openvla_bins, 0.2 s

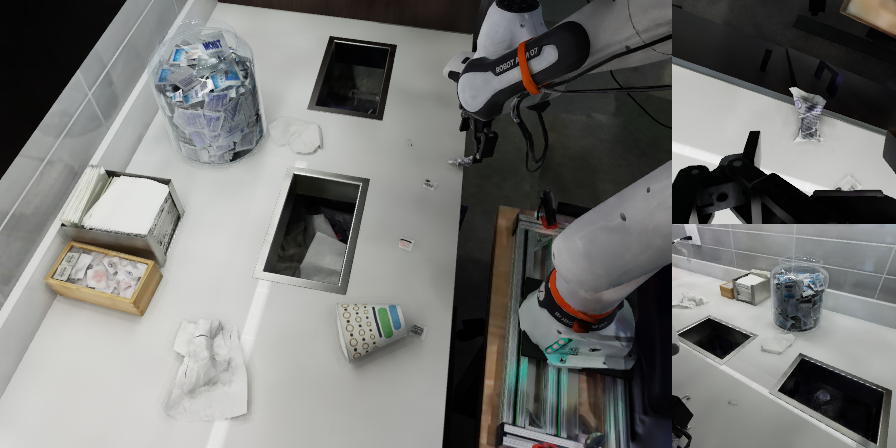R 289 -168 1116, 0 54 84, 15 83 -54, 88. Camera 905, 0 -55 -84

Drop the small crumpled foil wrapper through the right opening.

129 132 134 127 128 129 139
